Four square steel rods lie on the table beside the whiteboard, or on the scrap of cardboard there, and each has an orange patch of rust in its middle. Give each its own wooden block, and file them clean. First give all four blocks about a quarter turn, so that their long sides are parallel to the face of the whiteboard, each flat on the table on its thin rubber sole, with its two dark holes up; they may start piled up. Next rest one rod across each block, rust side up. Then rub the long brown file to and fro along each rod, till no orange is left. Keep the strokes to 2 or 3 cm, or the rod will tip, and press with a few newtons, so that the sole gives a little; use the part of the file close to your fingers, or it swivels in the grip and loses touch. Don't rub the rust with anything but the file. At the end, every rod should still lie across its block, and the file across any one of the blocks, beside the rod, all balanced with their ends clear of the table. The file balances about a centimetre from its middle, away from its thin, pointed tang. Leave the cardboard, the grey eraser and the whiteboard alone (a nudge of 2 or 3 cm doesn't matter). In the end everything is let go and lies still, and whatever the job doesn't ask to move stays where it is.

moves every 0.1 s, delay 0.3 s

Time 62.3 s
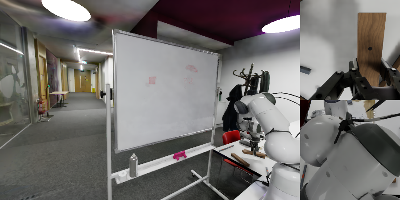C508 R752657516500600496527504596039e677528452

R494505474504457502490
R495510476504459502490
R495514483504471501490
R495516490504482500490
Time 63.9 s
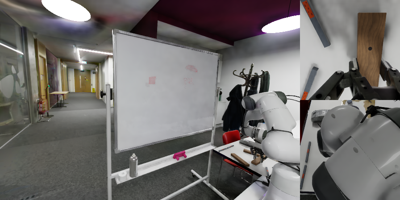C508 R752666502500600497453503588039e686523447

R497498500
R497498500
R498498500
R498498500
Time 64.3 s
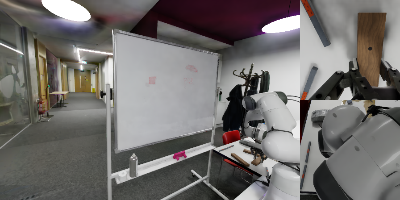C508 R752667502500600498452502588039e687523447

R499498500
hold
hold
hold
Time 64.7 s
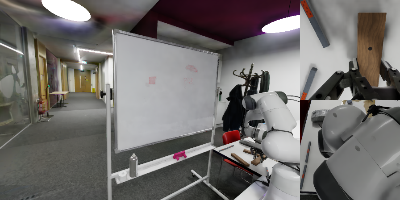C508 R751666502500600498453501588039e687523446

hold
hold
R500496500500500500527
R500491500500500500527
R499480500500499500527
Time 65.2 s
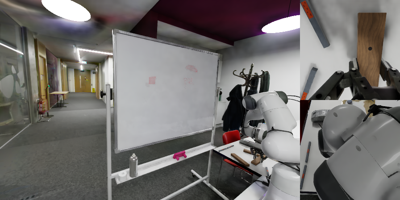C508 R751666502500600498453501588039e687522446

R499470499500498500520
R486466497499487500511
R471467496498477500500
R458476496497468500500
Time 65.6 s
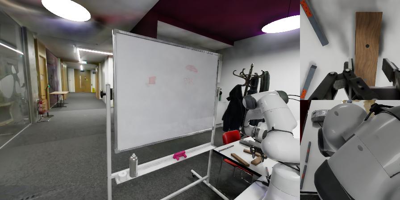C508 R751664504500600500453500588059e686521445

R450486495497463500500
R449493495497461500500
R451497496497460499500
R454498497498459498500
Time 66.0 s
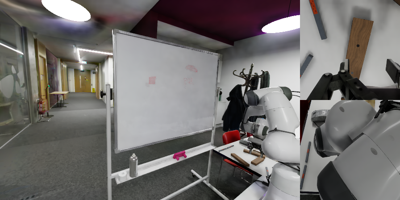C508 R745655505500600501434499575066e684514439

R456498499499459498500
R456498499499459498500
R457498500500460498500
R464498499500465498500
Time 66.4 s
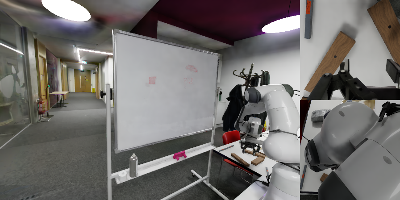C508 R729654506499600499410500543066e680510435

R471498499500471498500
R484499498499481498500
R495499498499490498500
R501500498499495498500
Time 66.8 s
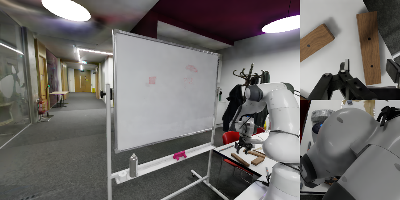C508 R715653507500600500400500505066e678507432

R504501498499497498500
R504501498
R504501499
R504501499
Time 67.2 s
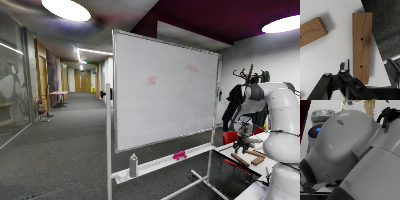C508 R711653506500600500400500494066e677507431

R503501500
R503501500
hold
hold
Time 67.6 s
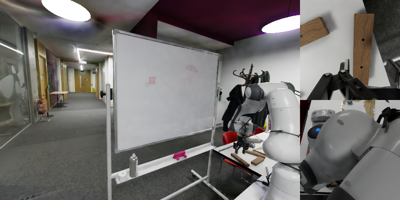C508 R712653506501600499400501492066e677507431

hold
hold
hold
hold
